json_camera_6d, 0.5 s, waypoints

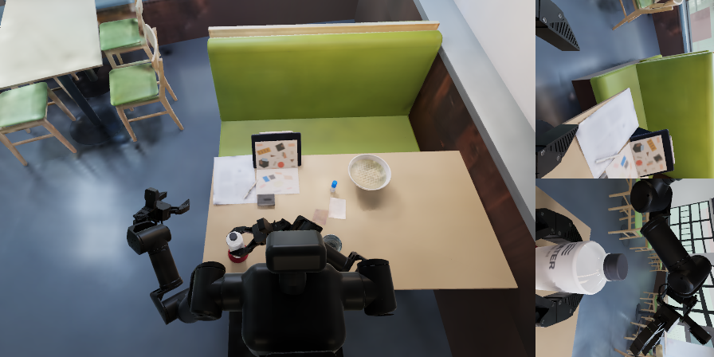R -158 280 1281, -91 36 21, -21 -83 51, 66. L -397 80 1371, 29 -35 89, 94 28 -20, 108. Camera 1343, -2 -52 -85
{"right": {"position": [-0.158, 0.280, 1.281], "rotation": [-0.362, -0.421, -0.832, -0.213, -0.831, 0.513], "gripper": 0.066}, "left": {"position": [-0.397, 0.080, 1.371], "rotation": [0.181, -0.896, -0.406, 0.940, 0.279, -0.197], "gripper": 0.108}}

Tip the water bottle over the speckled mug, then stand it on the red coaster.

{"right": {"position": [-0.158, 0.283, 1.284], "rotation": [-0.362, -0.422, -0.831, -0.213, -0.831, 0.515], "gripper": 0.032}, "left": {"position": [-0.397, 0.080, 1.371], "rotation": [0.181, -0.896, -0.406, 0.940, 0.279, -0.197], "gripper": 0.108}}
